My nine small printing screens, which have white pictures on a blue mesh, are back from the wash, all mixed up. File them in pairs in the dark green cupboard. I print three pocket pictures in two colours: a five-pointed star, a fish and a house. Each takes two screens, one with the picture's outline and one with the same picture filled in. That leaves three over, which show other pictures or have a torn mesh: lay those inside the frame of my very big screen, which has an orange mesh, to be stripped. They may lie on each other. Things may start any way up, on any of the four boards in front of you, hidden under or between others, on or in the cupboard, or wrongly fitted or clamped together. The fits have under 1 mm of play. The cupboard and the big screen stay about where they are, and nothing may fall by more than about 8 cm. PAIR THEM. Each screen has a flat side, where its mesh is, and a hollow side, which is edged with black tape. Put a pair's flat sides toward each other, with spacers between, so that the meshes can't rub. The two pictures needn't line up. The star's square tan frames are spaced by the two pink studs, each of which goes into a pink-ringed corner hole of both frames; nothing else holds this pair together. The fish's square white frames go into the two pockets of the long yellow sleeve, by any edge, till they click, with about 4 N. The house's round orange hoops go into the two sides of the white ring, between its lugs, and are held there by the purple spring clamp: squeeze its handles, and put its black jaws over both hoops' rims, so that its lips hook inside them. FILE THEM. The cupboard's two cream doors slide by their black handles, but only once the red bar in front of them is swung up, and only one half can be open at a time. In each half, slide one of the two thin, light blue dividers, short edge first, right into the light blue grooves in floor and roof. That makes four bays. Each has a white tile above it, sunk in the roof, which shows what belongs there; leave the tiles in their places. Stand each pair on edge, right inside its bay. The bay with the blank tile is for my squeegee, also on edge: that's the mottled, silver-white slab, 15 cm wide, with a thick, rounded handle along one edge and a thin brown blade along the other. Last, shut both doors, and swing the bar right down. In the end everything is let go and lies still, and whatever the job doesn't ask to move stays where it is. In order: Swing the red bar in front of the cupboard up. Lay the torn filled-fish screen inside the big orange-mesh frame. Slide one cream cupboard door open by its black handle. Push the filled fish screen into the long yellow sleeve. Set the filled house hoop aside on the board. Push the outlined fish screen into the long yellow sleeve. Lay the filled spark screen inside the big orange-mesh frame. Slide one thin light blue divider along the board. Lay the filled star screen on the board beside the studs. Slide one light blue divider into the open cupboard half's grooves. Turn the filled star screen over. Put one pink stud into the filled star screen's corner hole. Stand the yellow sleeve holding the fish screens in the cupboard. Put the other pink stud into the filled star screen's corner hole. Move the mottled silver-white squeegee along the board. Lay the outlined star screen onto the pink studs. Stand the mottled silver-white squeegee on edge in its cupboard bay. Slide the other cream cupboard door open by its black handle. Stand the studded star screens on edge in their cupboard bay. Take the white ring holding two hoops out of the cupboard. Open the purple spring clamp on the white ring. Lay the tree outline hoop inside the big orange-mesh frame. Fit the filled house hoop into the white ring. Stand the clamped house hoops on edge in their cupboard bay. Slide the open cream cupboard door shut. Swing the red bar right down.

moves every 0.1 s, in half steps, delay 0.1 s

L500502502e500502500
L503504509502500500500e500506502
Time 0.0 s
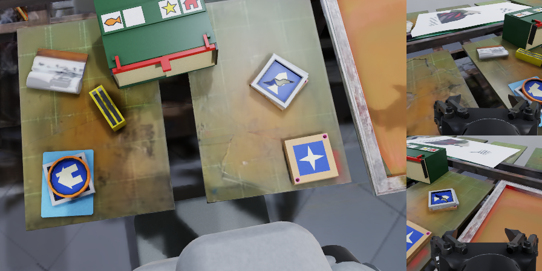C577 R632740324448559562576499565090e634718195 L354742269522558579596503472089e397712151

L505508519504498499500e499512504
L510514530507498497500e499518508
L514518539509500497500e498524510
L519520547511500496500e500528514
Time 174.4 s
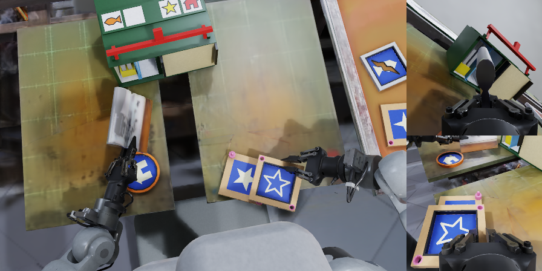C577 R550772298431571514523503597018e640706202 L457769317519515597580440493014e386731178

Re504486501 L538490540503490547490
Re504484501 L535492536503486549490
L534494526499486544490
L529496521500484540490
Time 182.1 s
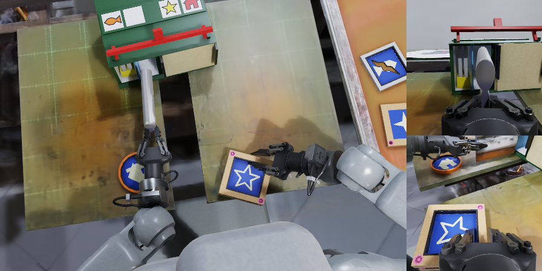C577 R531779302431571515524503597029e647695228 L468771329488520597599502512014e408761195

L498500510
L498502512
L500502514
L500502510
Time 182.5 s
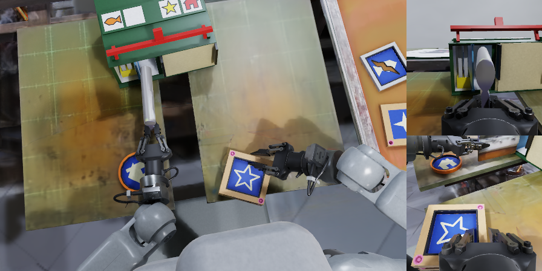C577 R531779302431571515524503597029e647695228 L467771331488520597599501512014e409762196

L498502510
L498502512
L498502514
L500502510
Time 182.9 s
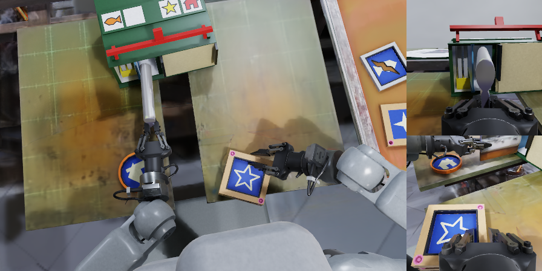C577 R531779302431571515524503597029e647695228 L467772333488520597599501512014e409763197

L500502510498500500490
L500502512
L500500512
L500500512
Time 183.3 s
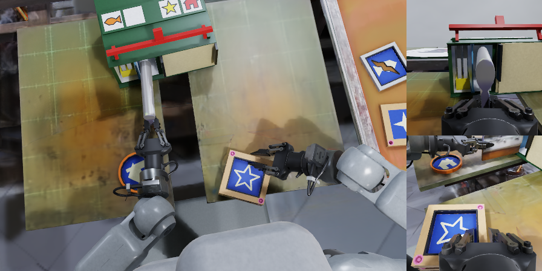C577 R531779302431571515524503597029e647695228 L467772335488521597599501512014e410764199

L500502512
L500500514
L502502514498498500490
L502500514
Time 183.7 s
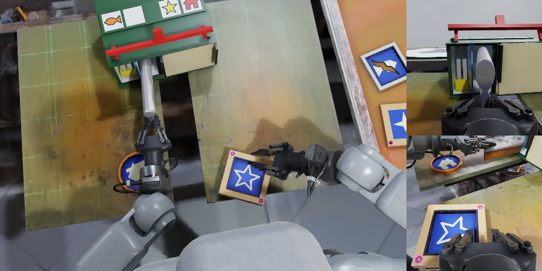C577 R531779302431571515524503597029e647695228 L467772337487522597599501513014e411764200

L500500512
L498502512500498500490
L500502514
L500502510
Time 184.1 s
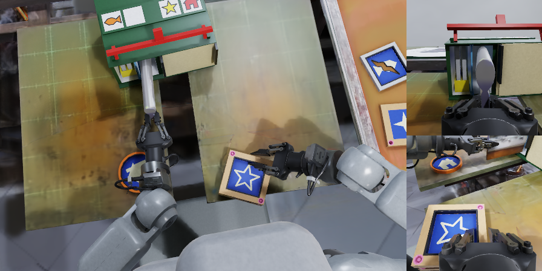C577 R531779302431571515524503597029e647695228 L467772339486522597599501514014e412766202

L499500504
hold
hold
L497500522500496500490
L494500542
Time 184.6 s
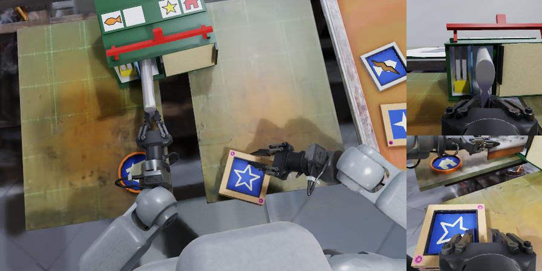C577 R531779302431571515524503597029e647695228 L467772341485522596599501515014e414767205

L490500551502494500490
L488502551500494500490
L490502549500494500490
L488500551
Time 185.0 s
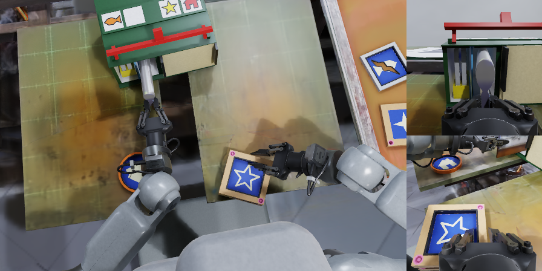C577 R531779302431571515524503597029e647695228 L465772350482522596598501518014e417769211

L492502551500496500490e506500552
L490502551500494502490e506500554
L494500552500496502490
L494504550498496500490
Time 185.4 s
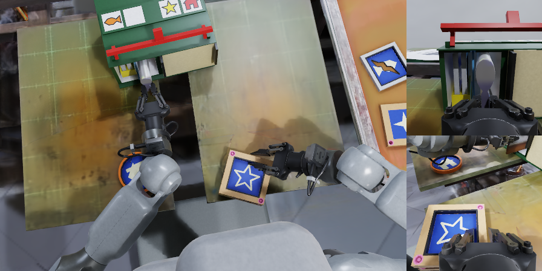C577 R531779302431571515524503597029e647695228 L463772361478521595598501522014e420770221

L490500549500494500490
L491500545
L493502531e499494530
L494502525500498500490e498492528
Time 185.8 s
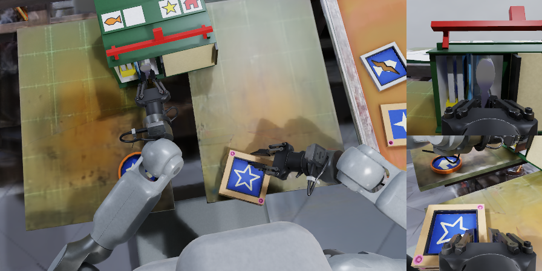C577 R531779302431571515524503597029e647695228 L462772369476522595597501524014e423770227

L496502524
L499502522500498500490
L501502518
L500500514
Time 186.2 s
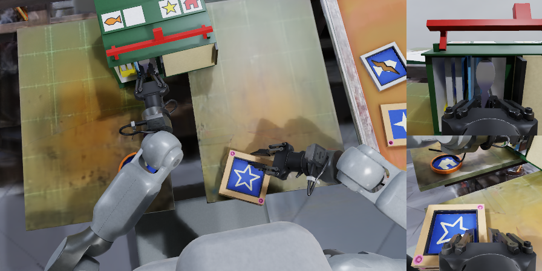C577 R531779302431571515524503597029e647695228 L461772373475521594597501526014e423769231

L498500510
L500500510500498500490e493492517
L500502512e493492519
L500502514
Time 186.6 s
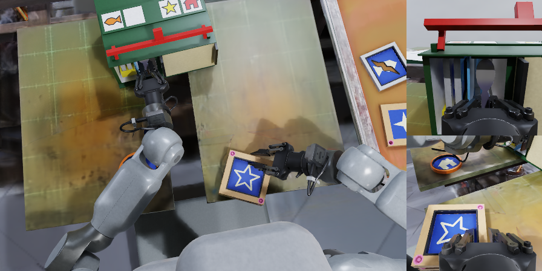C577 R531779302431571515524503597029e647695228 L460772375474521594596501527014e423768234

L498504510
L501502506
L501500504
hold
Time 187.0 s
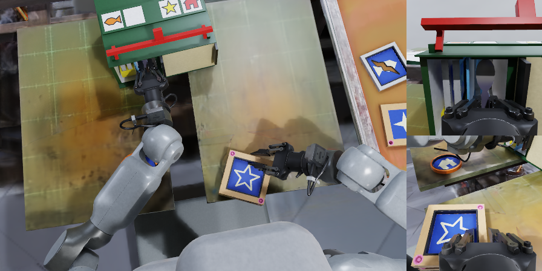C577 R531779302431571515524503597029e647695228 L460772377473521594596501527014e423768235

hold
L502500500500500500514
L502500500500500500506
hold
hold
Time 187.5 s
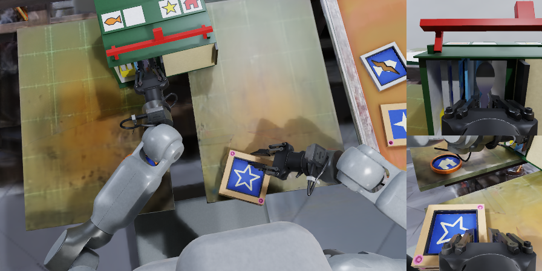C577 R531779302431571515524503597029e647696228 L460772377473521594596501527020e423768235

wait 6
R504480499 L505502483
R509460497 L509502467
R507454505 L513502455
R505462509504504503500 L515500454
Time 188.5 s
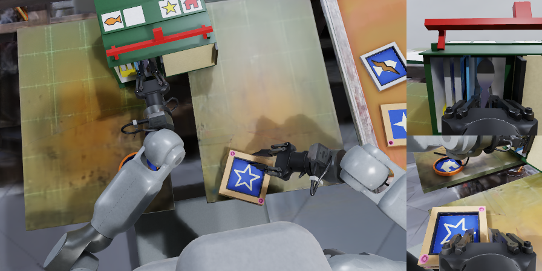C577 R533774301432572514523503597029e646697224 L461772372473521594596501528019e422769231

R497476522503512507500 L522498435
R489484535503518509500 L527498415
R481490556500526510500 L529500417e479498454
R471490570500530512500e505488559 L526498427e475494464
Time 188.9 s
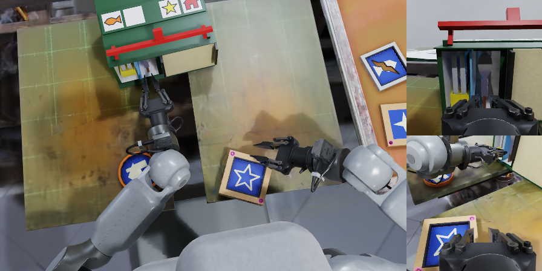C577 R531770307430568523534503594029e646697224 L464772359472521594596502528019e420769224

R468492576501532508500e504482582 L513492441504512501500
R468496574499532506500 L506494450506522501500
R463492569499528506500 L475486450504530503500
R461490569501528506500 L460476443502538502500
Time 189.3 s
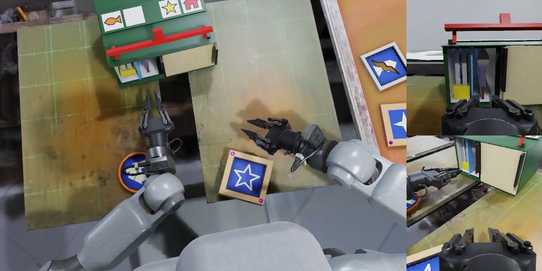C577 R526767324434563541557506582029e646695238 L466772347483519597599502517019e408762215

R462490573501530504500 L436456443495536503500
R463492571500530502500 L432448445488534502500
R458488574502532500500 L440432446484528500500
R455486578504534499500 L448432445482522501500
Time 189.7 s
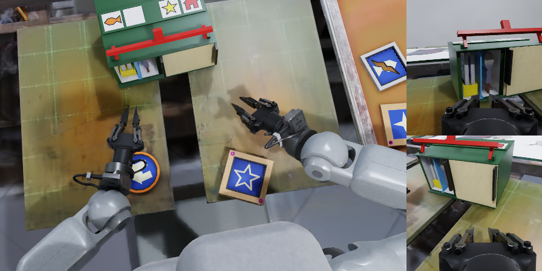C577 R521765341445560558576509564029e641689262 L454766335508527596600502491019e381735202

R450484575505534497500 L470442457486514502500
R448480575505536495500 L482458471490508502500
R450480559505530495500 L499480484496506501500
R454482546505522495500 L501490496
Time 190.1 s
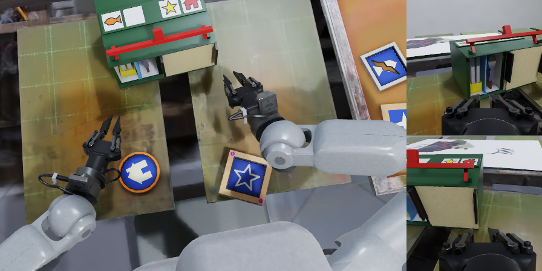C577 R515761357466559573592505539029e624684290 L447757327516537592598502482019e371707197

R469488532505514495500 L504498499
R476492523503508496500 L504498499
R488498510 L504498499
R493498505 L504498499
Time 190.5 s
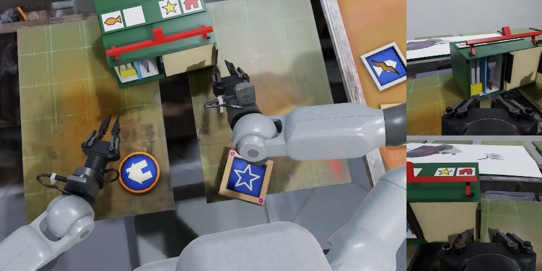C577 R510758363475558577596502530029e612682301 L447757326516537592598502481019e370705197

hold
hold
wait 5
R495514519500500500493
R490526537500500500493
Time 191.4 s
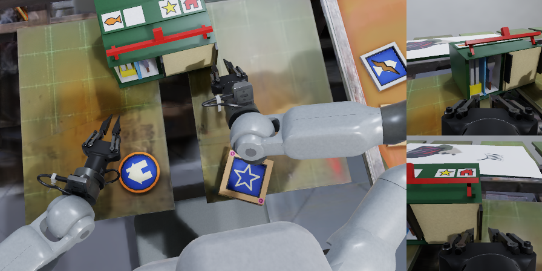C577 R509759364475558577596502529028e610683302 L447757326517537592598502481019e370705197

R485524530500500500495
R483516516
R468508499
R457502491
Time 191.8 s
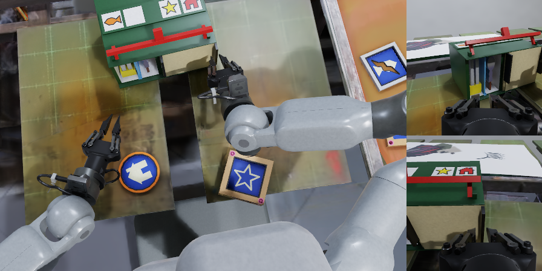C577 R507762369476558578596502528023e606684305 L447757326517537592598502481019e370705197

R438500482
R422500478
R438500482
R438500482
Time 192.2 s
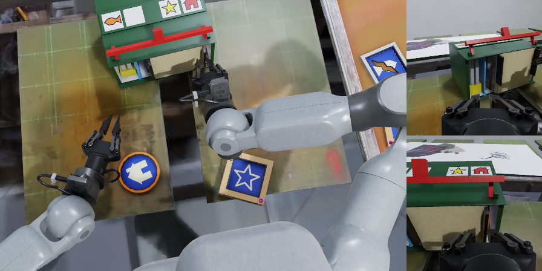C577 R495762366476558578596502528023e595685311 L447756326517537592598502481019e370705197

R434500480
R438500480
R446500483e443486517
R452500486e443480515
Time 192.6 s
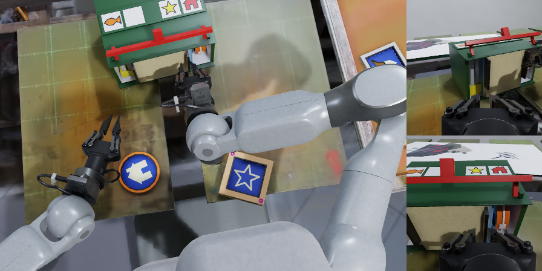C577 R486763364476558578596502528023e585686315 L447756326517537592598502481019e370705197

R453496487
R463496488
R475498492
R477498492e471482504
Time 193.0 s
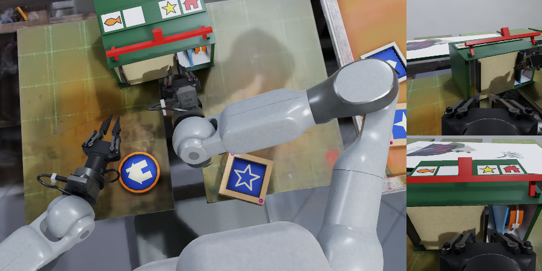C577 R480763362476558578596502528023e577683317 L447756326517537592598502481019e370705197

R477498492e467476503
R477496494
R479496495
R483496495
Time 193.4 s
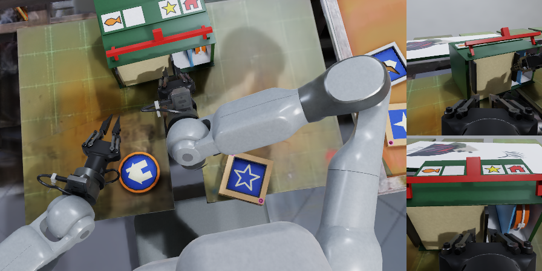C577 R477763361476559578596502528023e573681318 L447756326517537592598502481019e370705197

R483498495e476480500
R483498495e472476500
R484496496
R488496496
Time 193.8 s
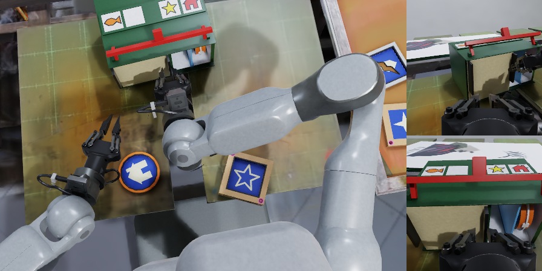C577 R475763361476559578596502528023e570678318 L447756326517537592598502481019e370705197

R492496497
R494496499
R494496499
R494496499
R494498499
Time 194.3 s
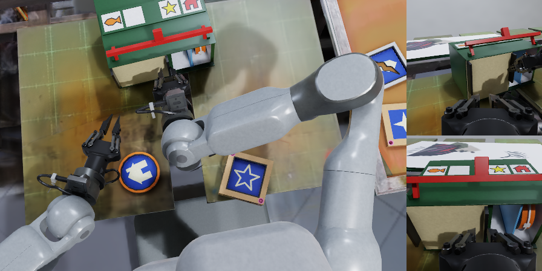C577 R474763361476558578596502528023e569678318 L447756326517537592598502481019e370705197

R496498497
R496498497
R505494493502500500540
R516488488502500500540
R528482476500500500528
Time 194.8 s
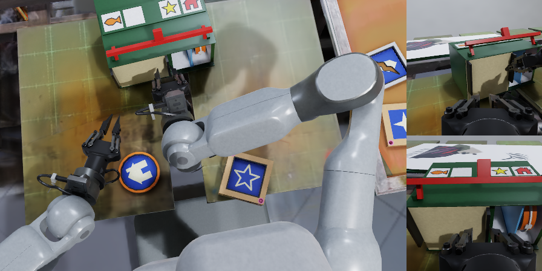C577 R474761359474557578595502530043e570677318 L447756326517537592598502481019e370705197

R535476469500502500509e518460491
R534480475502496502500e526458488
R535486485504490503500
R552494490507482507500
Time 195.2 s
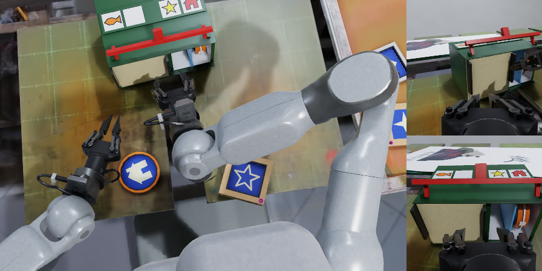C577 R477757353470556577594504534061e575671315 L447756326517537592598502481019e370705197

R565496488508474511500
R585504485510474512500
R592502484514476512500
R599504477515480508500
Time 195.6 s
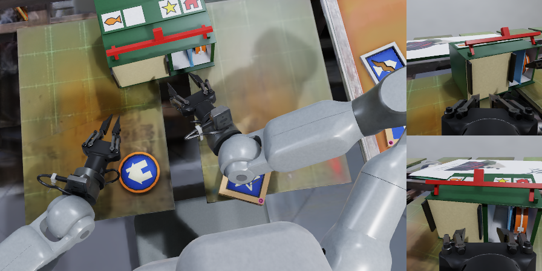C577 R485754349447544572583508556061e598671307 L447756326517537592598502481019e370705197

R599502475519484507500
R593502472521488505500
R592510470520490501500e609540400
R586506467522492499500e600546392
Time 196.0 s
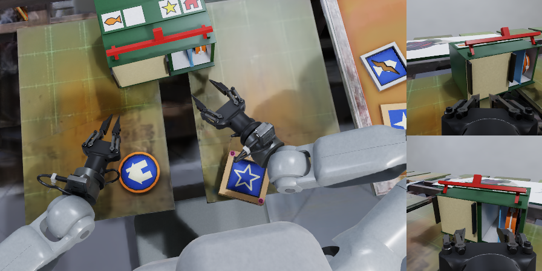C577 R501752340431528567569499572061e623675288 L447756326517537592598502481019e370705197

R588506469524496500500
R580508466523498495500
R578508468523502493500
R574504467526502492500
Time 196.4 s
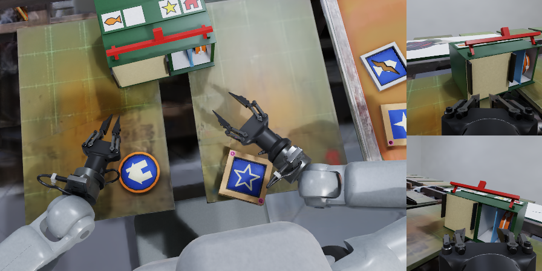C577 R513751331426516566563482575061e639686263 L447756326517537592598502481019e370705197

R574506467528504492500e555640227
R578500468530506492500e522614240
R598508467532512487500
R590524453529510482500
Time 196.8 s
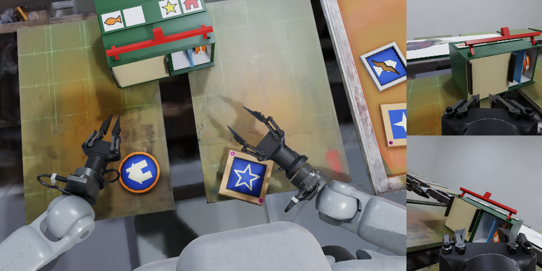C577 R522749322424507565558461571061e646701229 L447756326517537592598502481019e370705197

R577524445529506480500
R573524445532504479500
R571526444532504477500
R565528445532504475500
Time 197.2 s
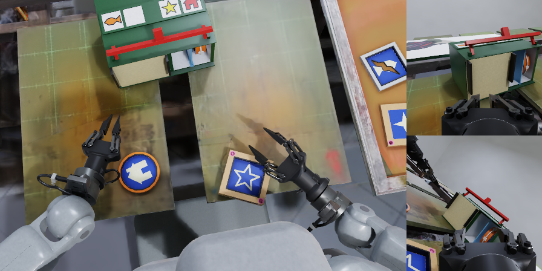C577 R534752310424501565549435558061e641701203 L447756326517537592598502481019e370705197

R559530444532504475500
R555530446530502476500
R551532447528500476500e475486454
R545536446528498474500e489482478
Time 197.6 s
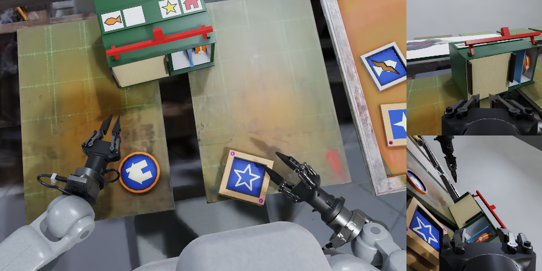C577 R543757296422499562531413538061e634701186 L447756326517537592598502481019e370705197

R536544441528494474500
R530552440528490476500
R525558443528488476500e513498520
R515564446528484478500e530502551
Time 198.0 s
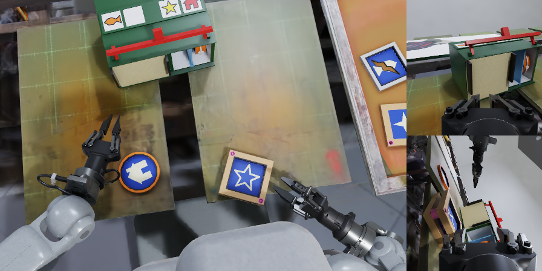C577 R547765285417501556513403520061e632700184 L447756326517537592598502481019e370705197

R498574435523474481500
R496566451518476487500
R495556469513480492500
R495536481509488497500
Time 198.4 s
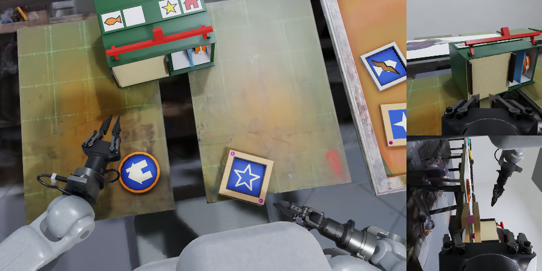C577 R547779273409504540497400504061e637704193 L447756326517537592598502481019e370705197

R500520490504494499500e508514524
R501508496e508502515
hold
hold
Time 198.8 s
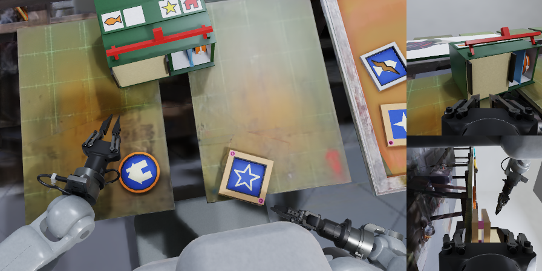C577 R546782272407504537496400501061e638707196 L447756326517537592598502481019e370705197

R504498499
R504498499
hold
hold
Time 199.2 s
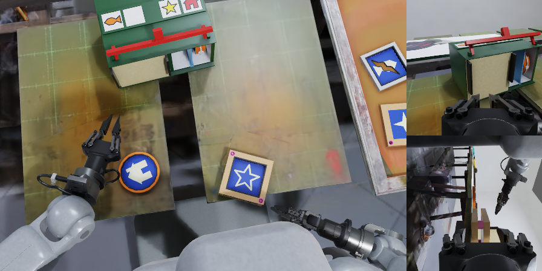C577 R546782272407504538497400501061e638707196 L447756326517537592598502481019e370705197

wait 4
R485500508
R472500512
R467494515
R480494509
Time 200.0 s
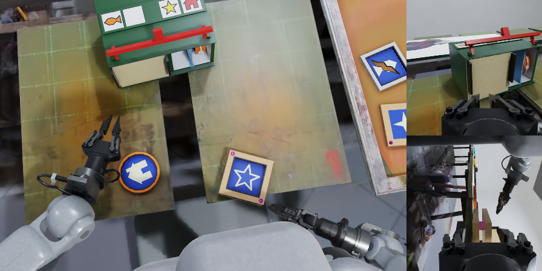C577 R544783273408504538496400502061e638708196 L447756326517537592598502481019e370705197

R483496507
R483498507
R483496507
R485496508
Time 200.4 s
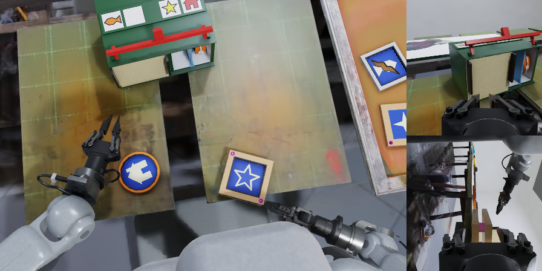C577 R540782274408504538496400502061e637710196 L447756326517537592598502481019e370705197

R485496506
R485496506
R485498506
R487496506
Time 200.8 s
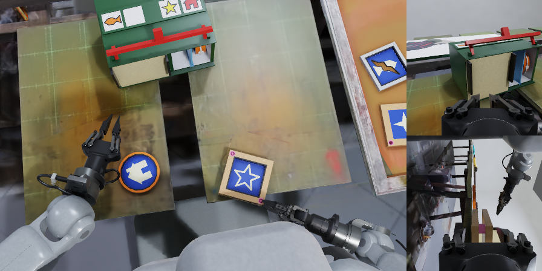C577 R538782275408504538496400502061e637711196 L447756326517537592598502481019e370705197

R491496503
R496498501
hold
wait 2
R498498502500500500460
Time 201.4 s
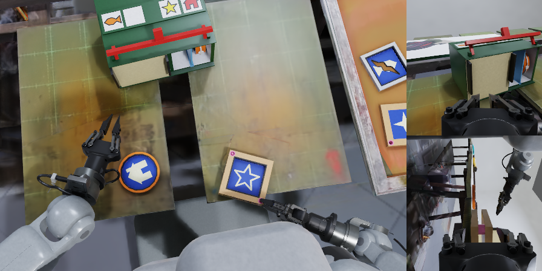C577 R537782276408504538497400502061e637712196 L447756326517537592598502481019e370705197

R498498500500500500460
R500498500502500500460
R500500500502500500461
R500500502500500500461
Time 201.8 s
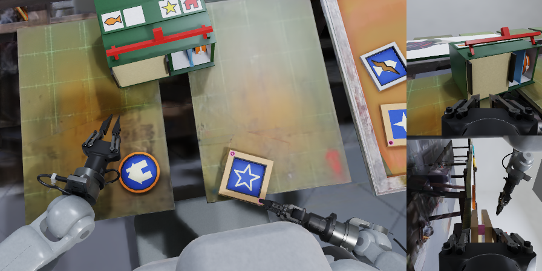C577 R537782276407503538497400501040e637712196 L447756326517537592598502481019e370705197

R502500502500500500461
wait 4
R500480500
R500460500
R503446496491504503490
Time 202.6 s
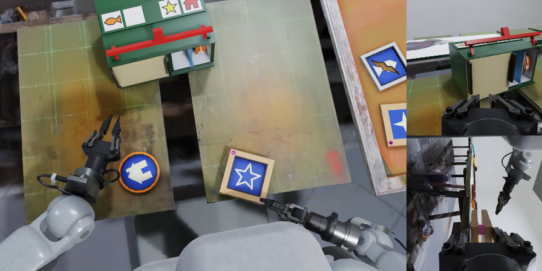C577 R537780276408504538496400501040e637709196 L447756326517537592598502481019e370705197

R509444495481510503490
R515428494471516504490
R521412493467520505490e490364470
R519400497461518506490e486342484
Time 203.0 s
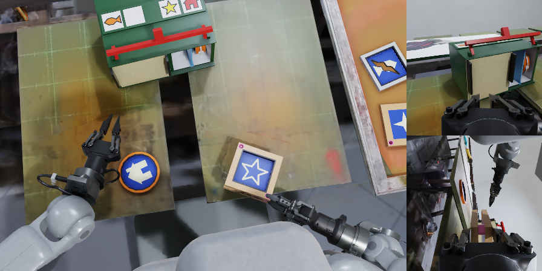C577 R541764278412508548501402518040e636690190 L447756326517537592598502481019e370705197

R512400498454514507490
R501410508460510508490
R495426519463506506490e481370542
R482446527467498507490e502396579
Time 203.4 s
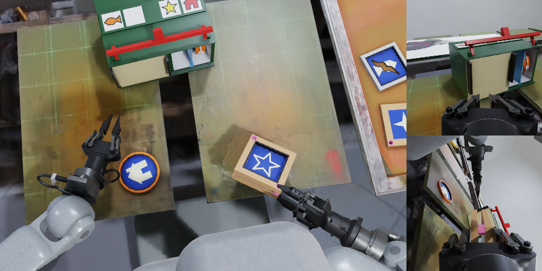C577 R544746282417517552511412546040e633665191 L447756326517537592598502481019e370705197

R463464527469490507490
R452478535470490510490
R445486544472492512490
R433500552474494514490e544528608
